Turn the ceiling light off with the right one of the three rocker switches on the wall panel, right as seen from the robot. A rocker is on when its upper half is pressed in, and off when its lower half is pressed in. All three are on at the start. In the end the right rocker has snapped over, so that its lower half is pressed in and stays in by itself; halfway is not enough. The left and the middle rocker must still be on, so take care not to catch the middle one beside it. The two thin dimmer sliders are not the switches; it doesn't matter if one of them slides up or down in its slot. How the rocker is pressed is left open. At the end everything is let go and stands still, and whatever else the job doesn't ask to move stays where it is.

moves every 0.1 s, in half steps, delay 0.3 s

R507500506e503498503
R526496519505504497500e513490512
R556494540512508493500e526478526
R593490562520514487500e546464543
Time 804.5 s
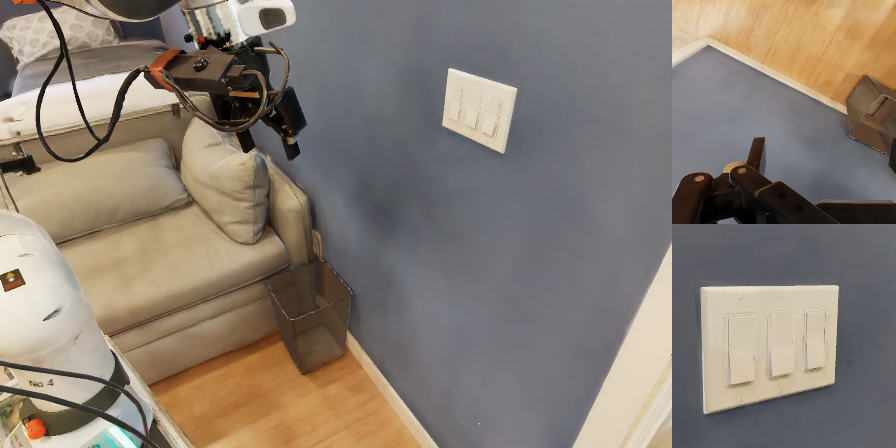C534 R474568400517598510419508558089e368511319

R630488580525520484500e566452563
R660486590529524483500e586444581
R686484595532528482500e602440598
R705486592535532478500e616444608
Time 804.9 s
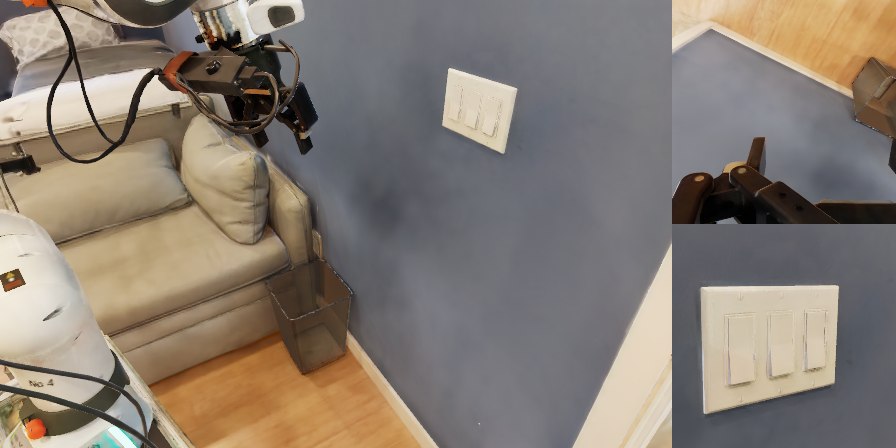C534 R483567406525595517421509561089e372509322

R718490585535534476500e625452614
R719496573534534474500e631462614
R712500560532534473500e630474611
R699502547529534475500e626486604
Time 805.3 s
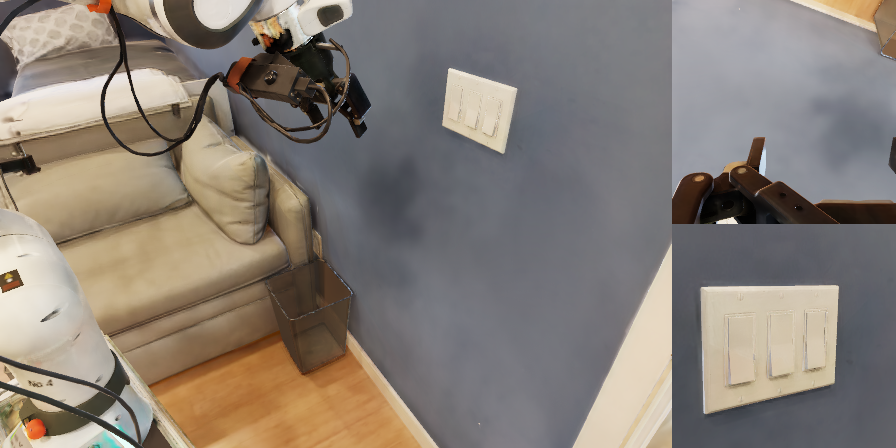C534 R508565419539587530431506572089e384502333

R681502534527530476500e616496593
R657502523525526478500e603504581
R626500515519522482500e584508564
R593496510514516487500e560508547
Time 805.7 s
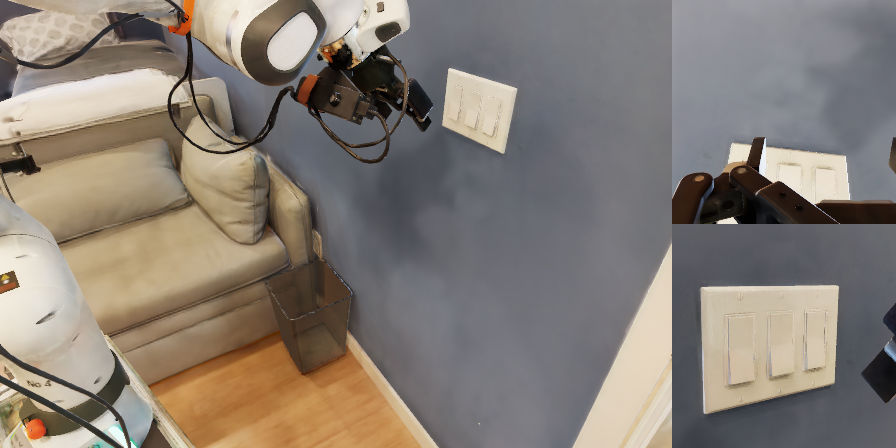C534 R536567426556575535444503583089e400499346

R558492507508510492500e538506529
R536486505505506495500
R522484502505504497500
R518484501
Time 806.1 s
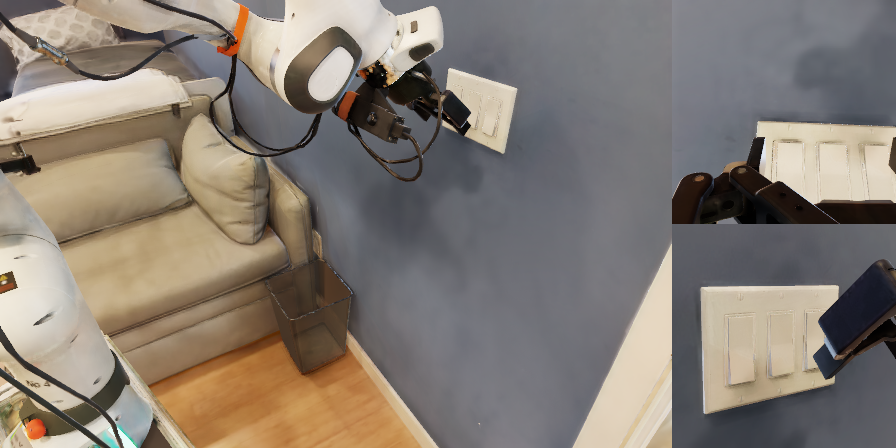C534 R549569428564569535451501587089e409499354

R516488500
R516490500
R514492502
R510496501
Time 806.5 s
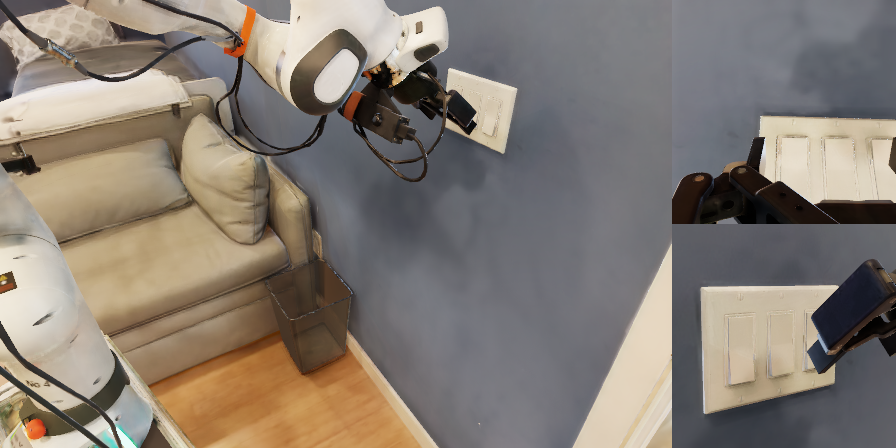C534 R550568428564568535452500588089e411499355

R508498500
hold
hold
hold
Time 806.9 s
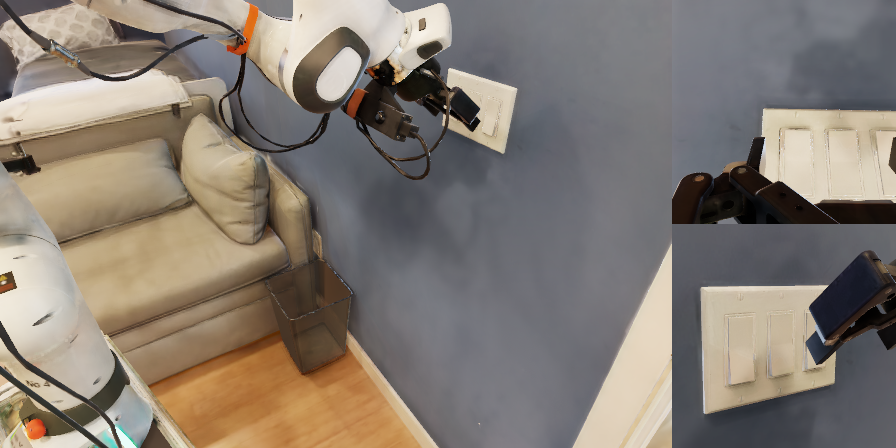C534 R552567428565567536453499588089e411500355

hold
hold
R508508500498500499460
R518516501498500499460
R532524504498500499460
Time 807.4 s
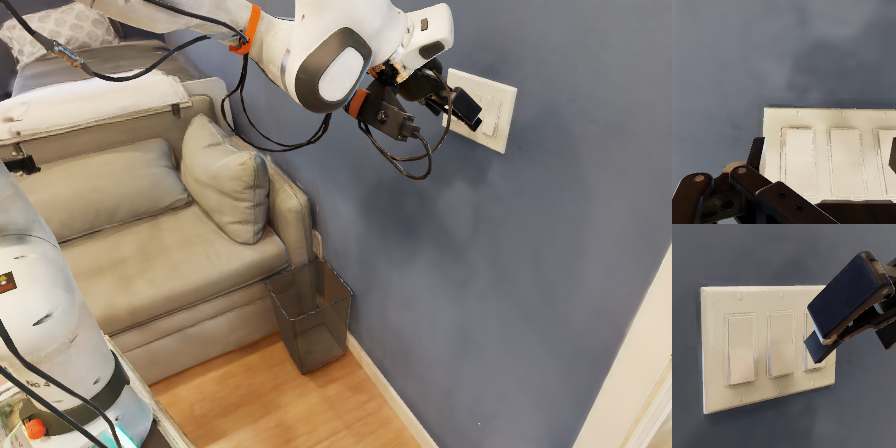C534 R553567428565567535453499588089e412500356

R540528506498498499460
R533522507498498499460
R534518511499498498460
R530512512499498498460
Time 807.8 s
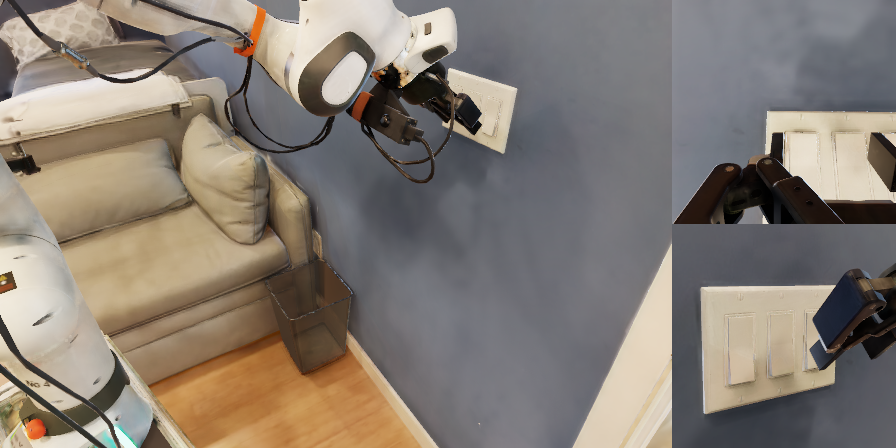C534 R555569428565567535454499589055e414500357

R526508513499496498466
R524506512498496499476
R521506514498496499486
R519504513
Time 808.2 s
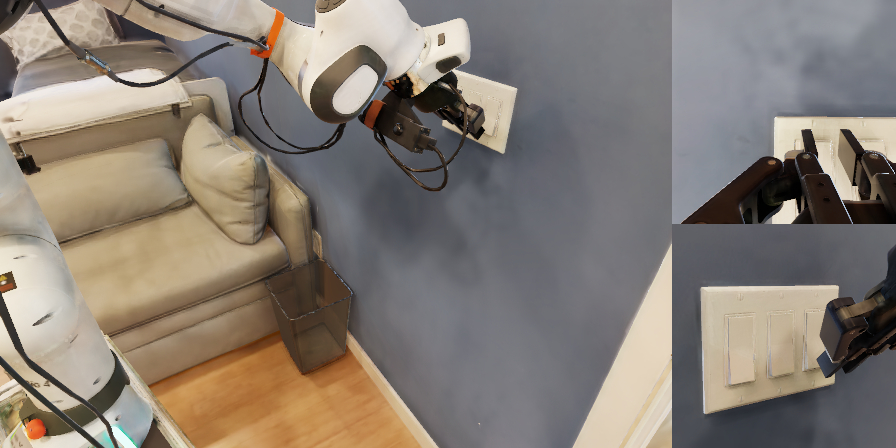C534 R560572428565567535454499589014e418501360

R517504515
R515502514
R513502514
R509500513
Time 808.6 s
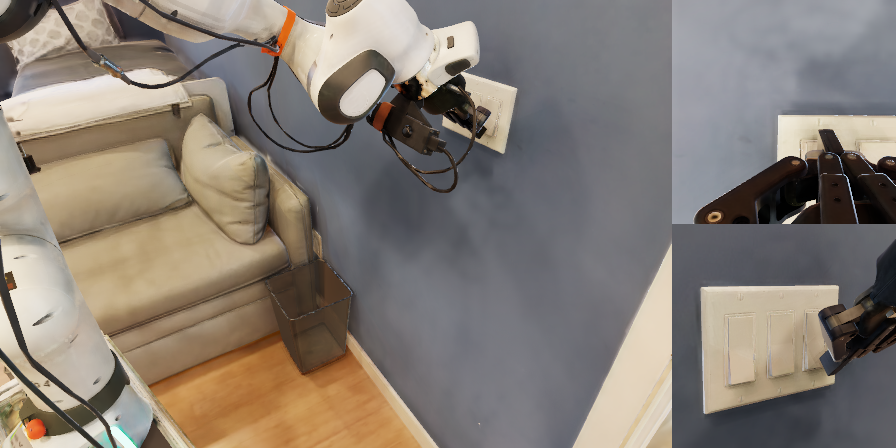C534 R563573429566567535454499589000e421502363

R506500510
R502500509
R500500508
R498500508
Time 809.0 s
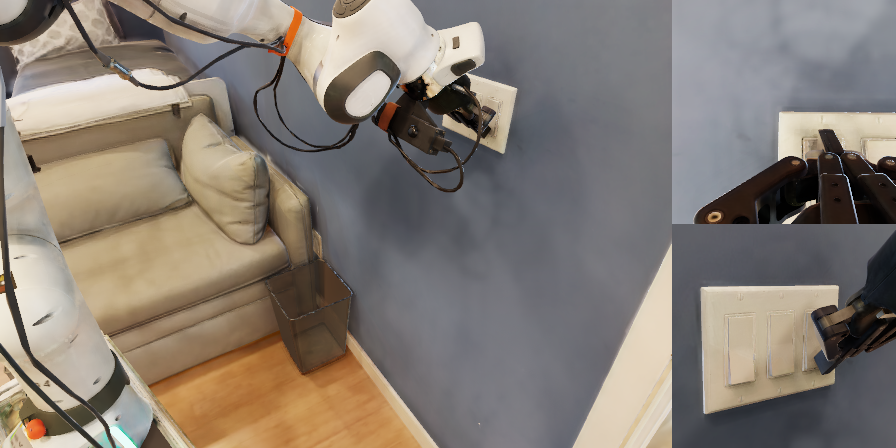C534 R565573430566567535454499589000e422503364

R498500508
R498500508
R498500508
R498500508
R498500508
R498500508
R498500508
R498500508
R498500508
R482498499
R465496491
R445488479498498501540
R429482471498498501540
R425482470498498501540
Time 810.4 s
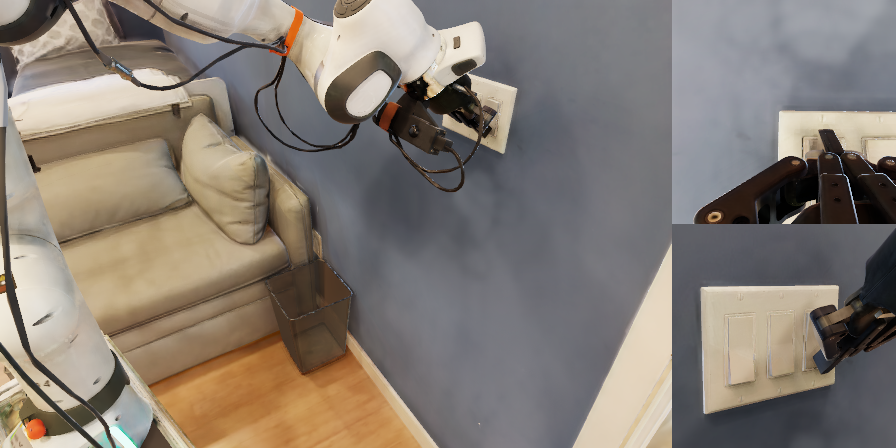C534 R565573430566567535454499589000e422503364

R423480469499498502540
R429484473501498502540
R434488474501500502540
R440490478499500502540
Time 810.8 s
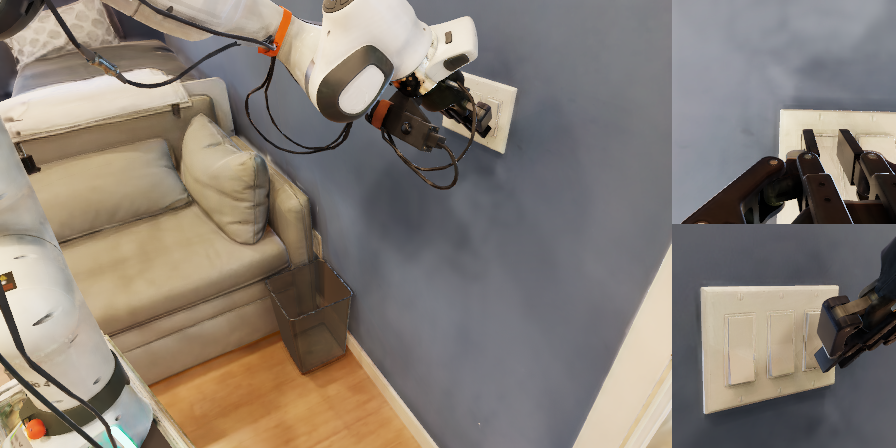C534 R560570428566566535453501588032e418501360

R447494480499500504537
R448490478499500504528
R446488477499500504518
R451490481499500504509
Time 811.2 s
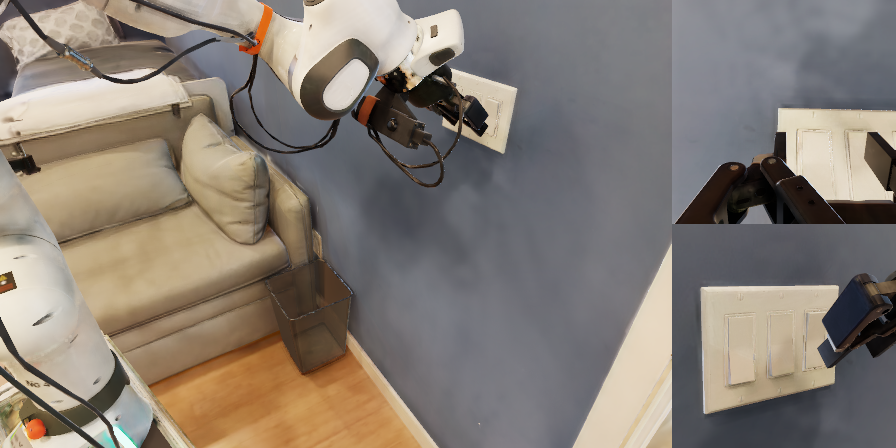C534 R555568425566566535453500588070e413500356

R455496484
R462502488
R465506491
R469508494
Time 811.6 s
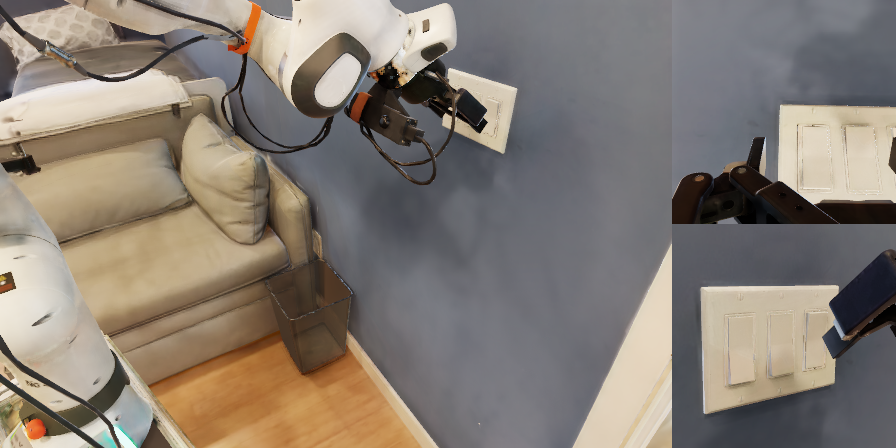C534 R553565424567565535453500588089e411499354

R469508494
R473504493
R479500494
R489498495
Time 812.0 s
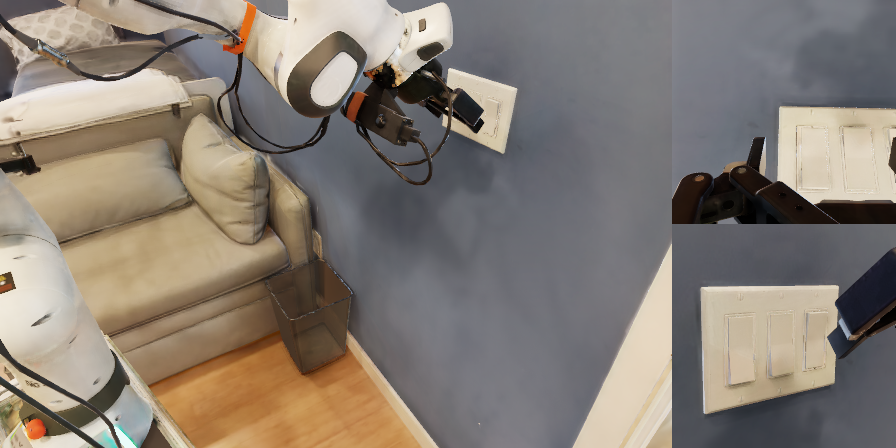C534 R551566423566566535453500588089e409499353

R496500499
hold
R506502502
R506502502
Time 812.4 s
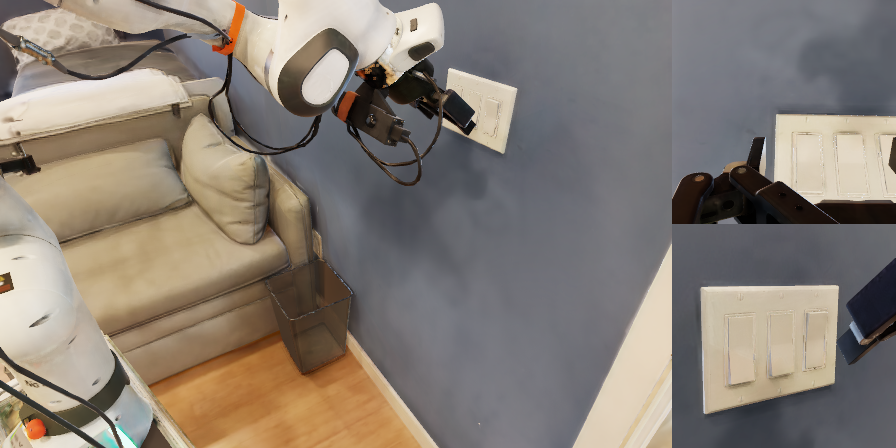C534 R548566422565567535453500588089e407499351

R506502502
R506502502
R506502502
R506502502
R506502502
R506500502
R506500502
R506498502
R506498502
R506496502
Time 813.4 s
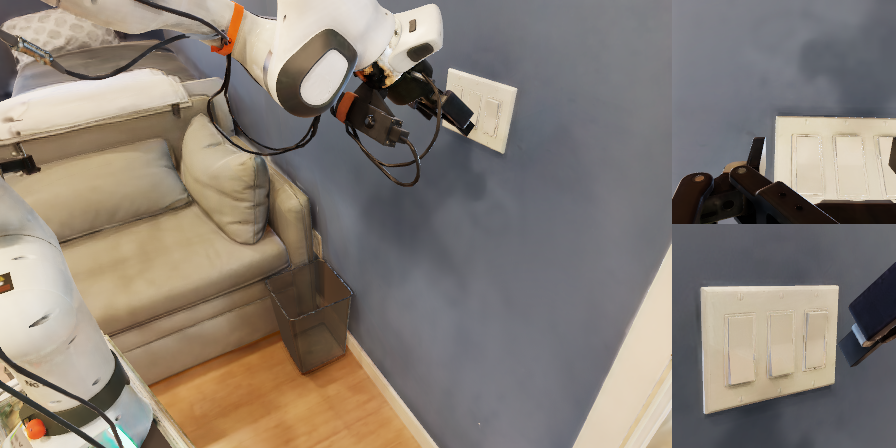C534 R548566422565567535453500588089e407499351

R505496503
R505496503
R506496502
R504498501
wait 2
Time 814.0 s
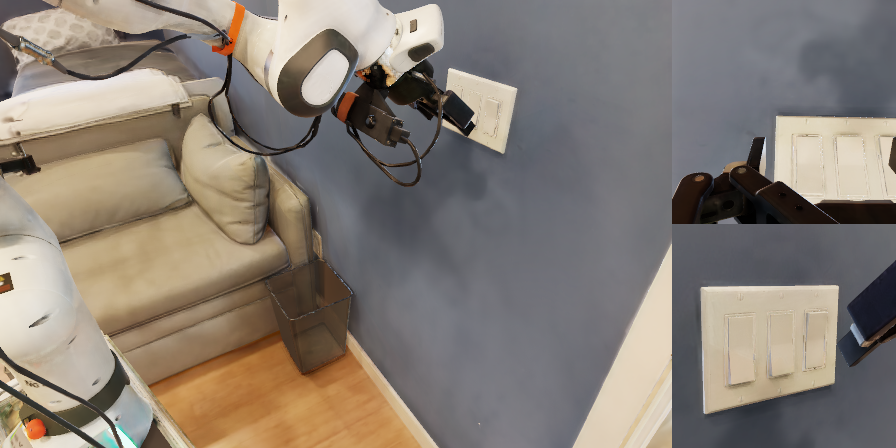C534 R548566422565567535453500588089e407499352

hold
hold
hold
hold
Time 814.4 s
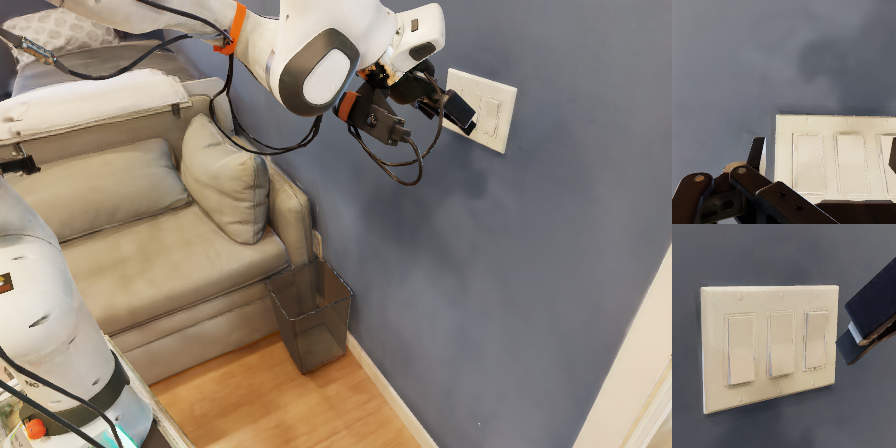C534 R549566423565567535453500588089e407499352

hold
hold
hold
hold
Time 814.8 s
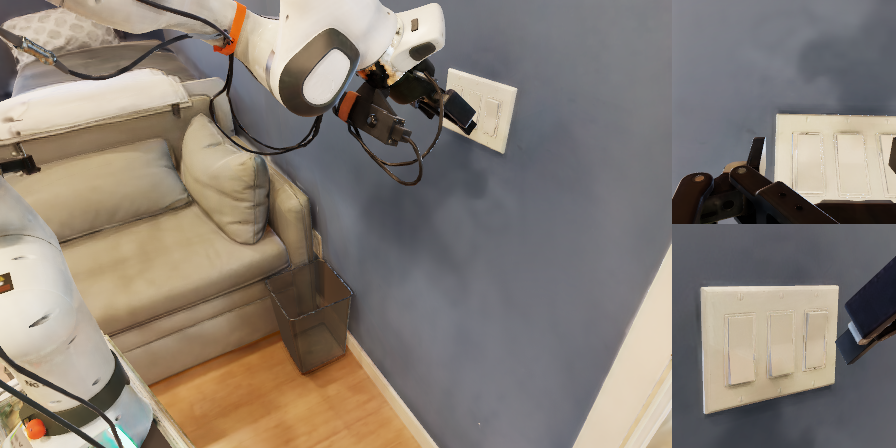C534 R549566423565567535453500588089e407499352

done
